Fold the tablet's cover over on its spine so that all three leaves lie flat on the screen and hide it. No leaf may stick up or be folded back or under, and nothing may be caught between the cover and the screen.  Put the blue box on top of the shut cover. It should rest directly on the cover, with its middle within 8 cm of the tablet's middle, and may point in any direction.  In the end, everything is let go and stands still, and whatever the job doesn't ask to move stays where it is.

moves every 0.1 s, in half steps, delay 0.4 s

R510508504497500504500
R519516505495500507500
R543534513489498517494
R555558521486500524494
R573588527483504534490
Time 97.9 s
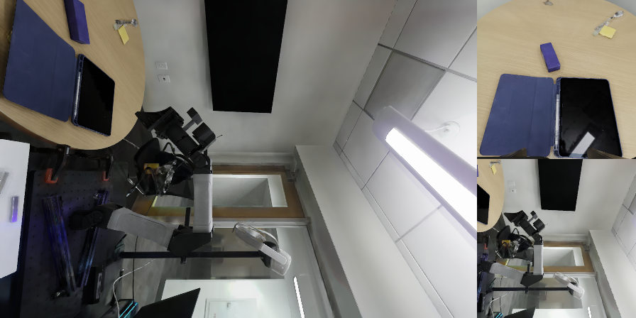C682 R365573152522569431405498468074

R581600527475508541495
R588602522467512545487
R591606514462516549500
R587606511460518548487
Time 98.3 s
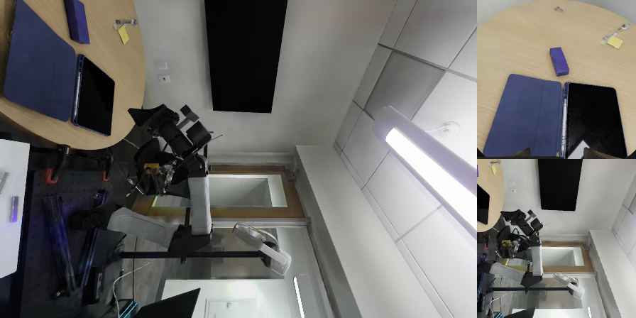C682 R375576155522565428408489462065

R583600511456518546500
R573592511457516540490
R565586510460514536500
R554572504466514525494
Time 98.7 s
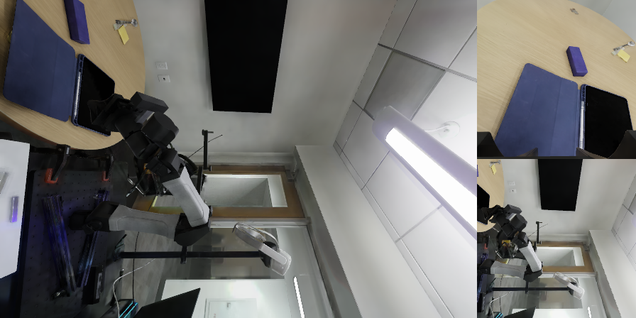C682 R395592162513559421416464459047

R552560502469512517500
R536550500474510508500
R526552502481508507500
R508536501487506506500
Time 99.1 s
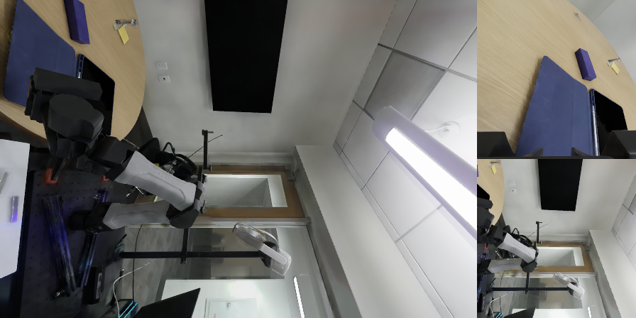C682 R409610166500548412429438467036

R502522498491506503500
R498510500494504501500
R498510500494504501500
R496512501495504503500
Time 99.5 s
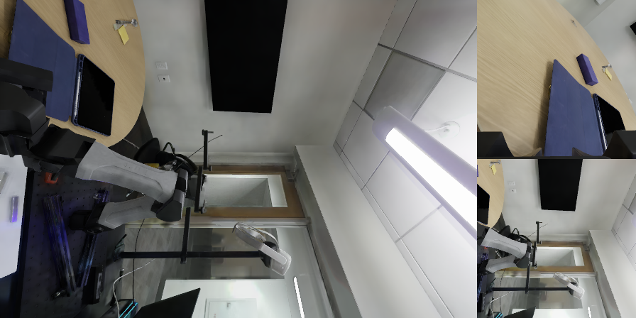C682 R416618166496538408432431475037

R494514501497502504500
R493514503
R495512503
R495508503
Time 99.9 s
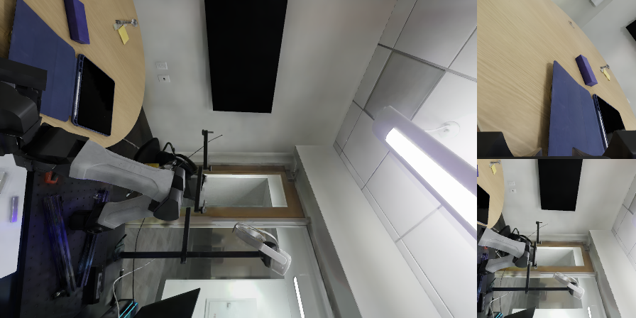C682 R417618166495536407431431477037

R495508503
R496506501
R496504501
R496504501
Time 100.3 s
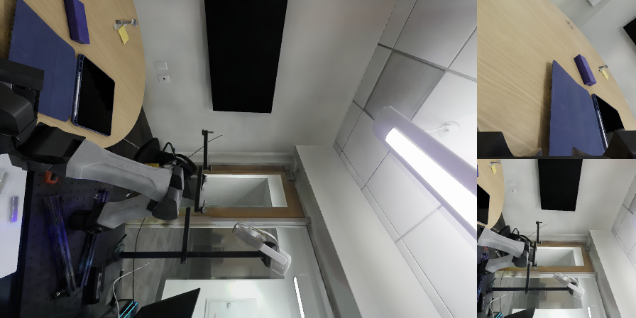C682 R417619166494535406431431479037

R496504501
R496504501
R496504501
R496504501
R496504501
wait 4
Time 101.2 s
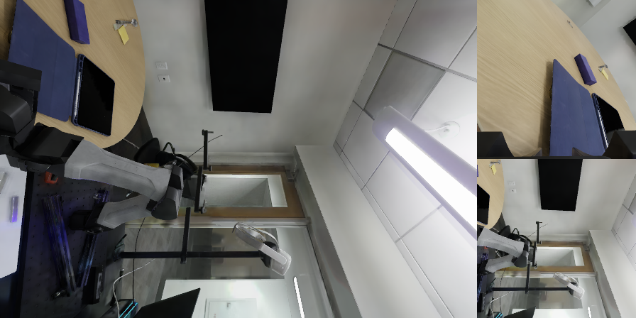C682 R417620166494535406432430479037

R498506498
R494510497500502500500
R489520494
R481528491
R474524488
R470516485
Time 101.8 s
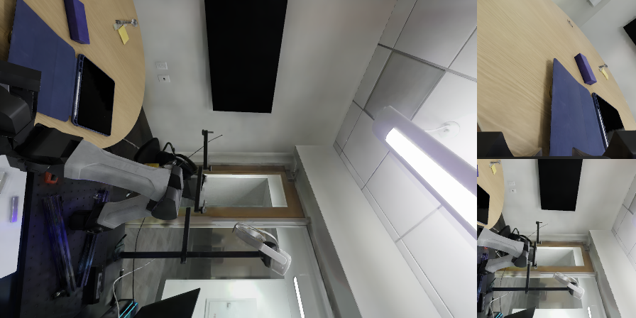C682 R416620166494535406432430479037

R467500481
R465486478
R461474478
R449470474
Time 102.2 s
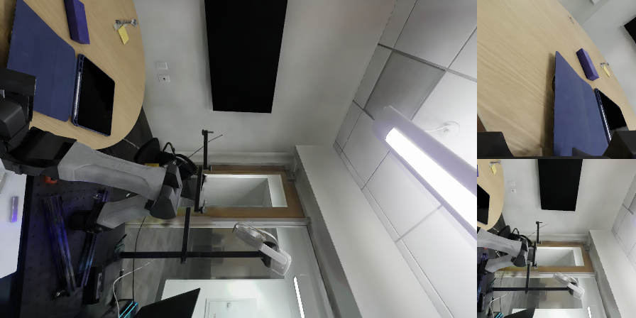C682 R413625167493535407432430479037

R449458474
R458446473
R469428475503496482495
R471418475504496472495
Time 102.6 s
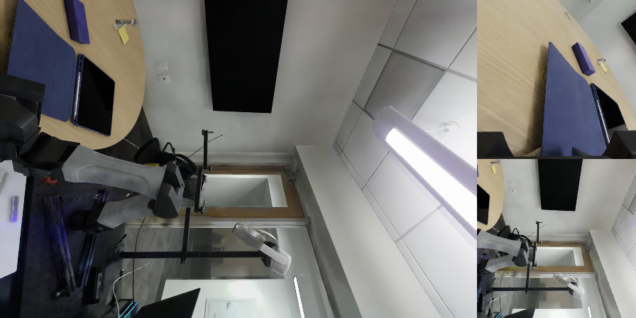C682 R406626165492534406432429480036

R469418477508494461495
R463426480513494455500
R460440486517492454500
R459452490519490452500
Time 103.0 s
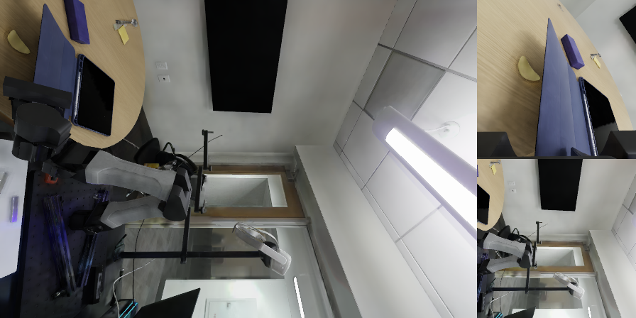C682 R396621162490536407431431481031

R458466494522488451500
R458474496524486451500
R460482498524486449500
R463488502524484449500
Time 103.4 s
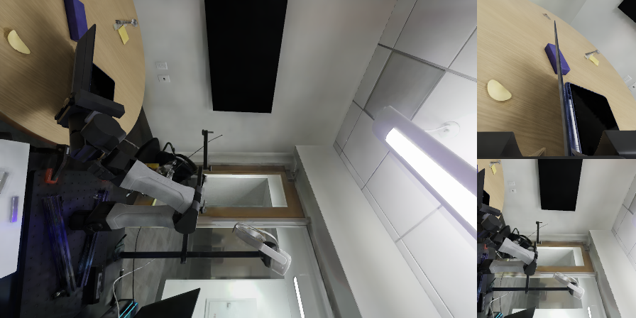C682 R389608157498538408416450481028

R465494505524484447500
R469498507524482447500
R470506510523480445500
R474510510523478443500
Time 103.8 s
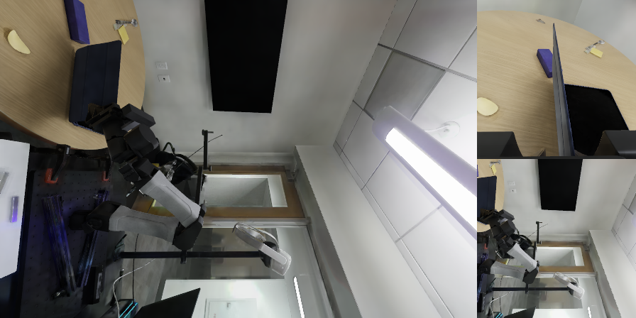C682 R378602153507543410405475480028

R476514510521478441500
R480512509517478440500
R483512505514478437500
R484512500511480439500
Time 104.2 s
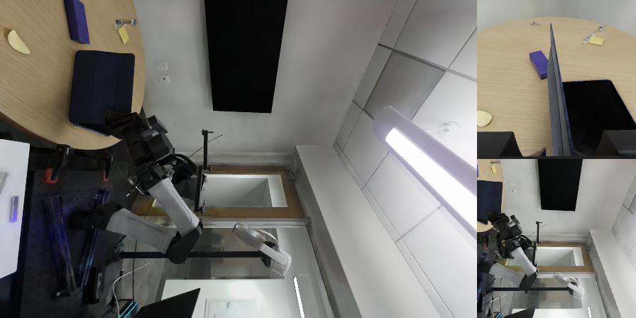C682 R367601150517547413402501481028

R484516498509480439500
R488514498507482438500
R492508499505482440500
R494502497503484440500
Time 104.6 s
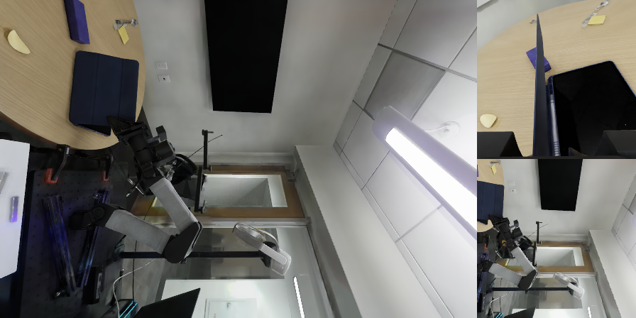C682 R357606149531549418406531483028

R496496497498486447506
R496496499495488455506
R492498501491488468507
R486504502489490480500
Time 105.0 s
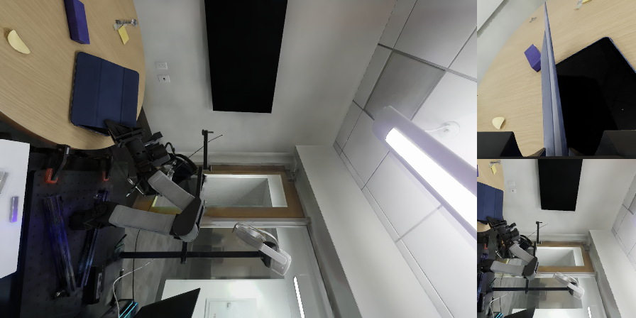C682 R351613148545546423420558487028

R481504507489490490500
R476504514488492496500
R472498522488492498500
R469496528488492500500
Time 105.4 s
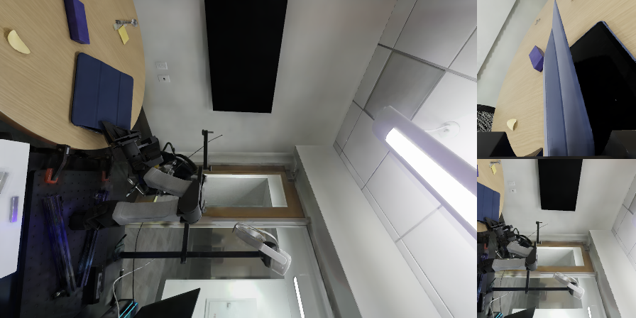C682 R348618148555538425434574489035

R470492534490490502500
R474492540494490501500
R485476546495490505506
R493452545492490513506
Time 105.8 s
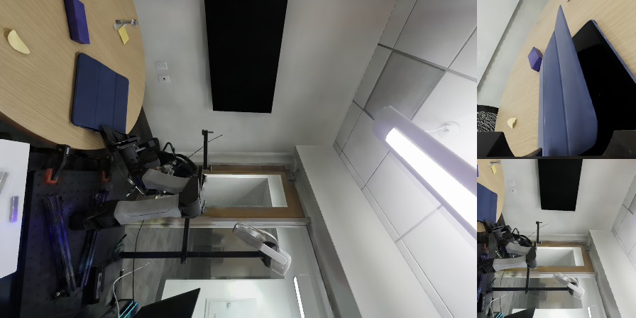C682 R343621150556535425437577489036

R505424535486490522509
R514414530488492526505
R512444524495494517500
R505476517503496509500
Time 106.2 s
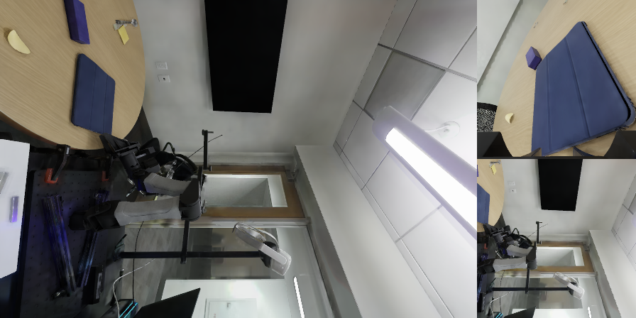C682 R338621155556535424436576488040

R500498510506498503500
R497498504
R494492497
R494492497
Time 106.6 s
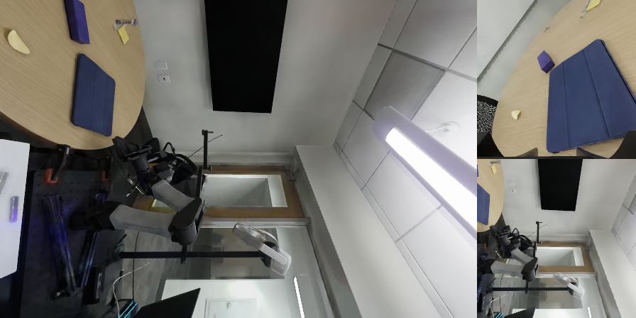C682 R339609159554534423429567480047

R495490495
R495490495
R497490495
R498492498
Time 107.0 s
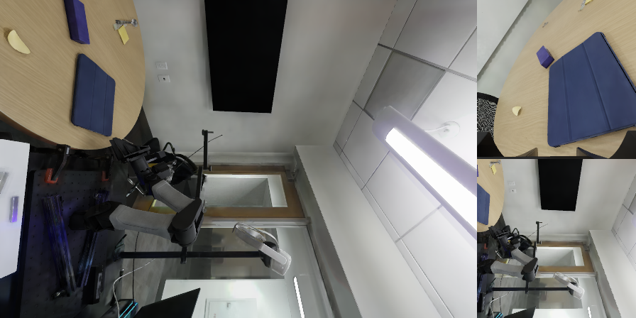C682 R340610160555536424429568481047

R498494498
R498494498
R498496498
hold
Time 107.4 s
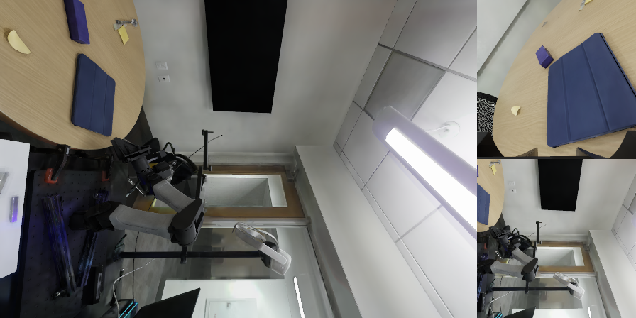C682 R339610160554537425428567481047

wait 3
R505498491499498504500
R513496482499496506500
R529494458500492514506
R539494441499490520506
R554494413500488528512
R561498396501488533508
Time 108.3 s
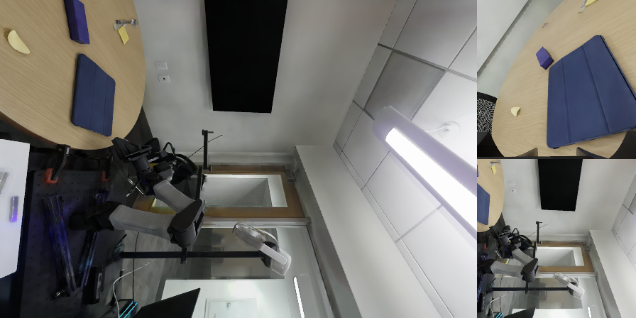C682 R340609159554537424428566480047

R567504379502488537512
R568508373502488541507
R568522375505488543510
R567536383507488546505
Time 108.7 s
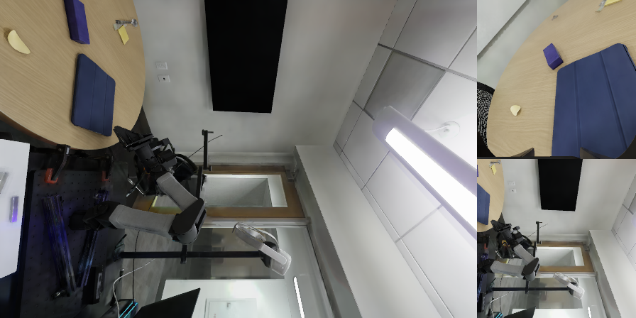C682 R348605150558541430423556469058

R563554392511488546506
R562564398513488547500
R560576402513488545500
R559580406513486545500
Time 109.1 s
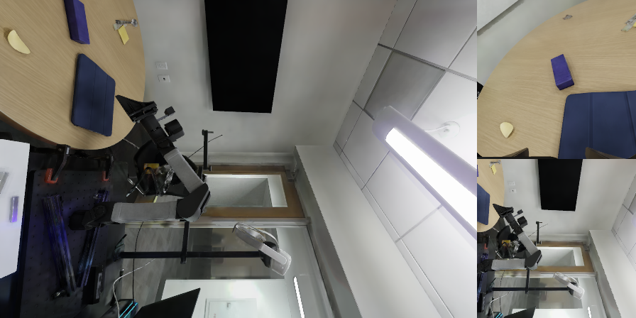C682 R363600127557548434418538457070

R556584415514488543500
R552584423514488541500
R544582436515488537500
R541582444515488535500
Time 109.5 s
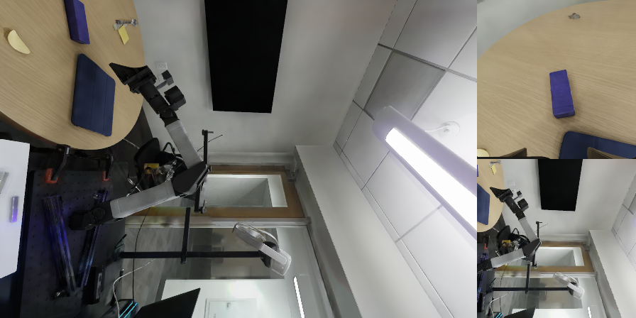C682 R377602106552558437416520449073

R518578476518492527500
R501576504519496519500
R488572526522498514500
R491564521517500511500
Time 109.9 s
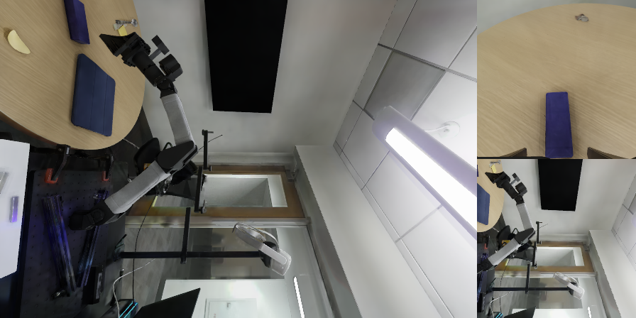C682 R388605088547564439419505442073

R494556513513500508500
R495554509511500506500
R496550510512500504500
R499536508510500504500
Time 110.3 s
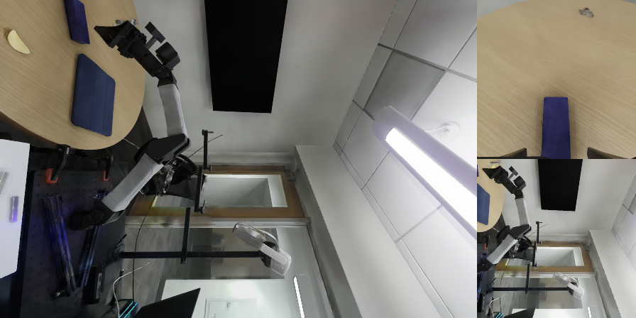C682 R390608085543569442420500440073

R499516504
hold
R503486494
R505486495
